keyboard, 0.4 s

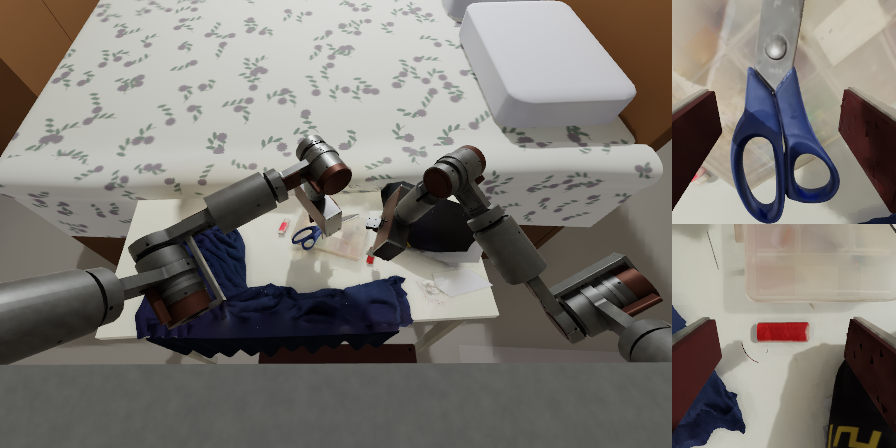R 96 732 381, -29 95 10, 29 -1 96, 63. L -50 764 443, 0 100 0, 57 0 -82, 56. Base. Head 0 60. Camera 827, 0 86 51, 100 0 0

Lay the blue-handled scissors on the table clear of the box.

R> x1 L> a1 f3 w1 x1
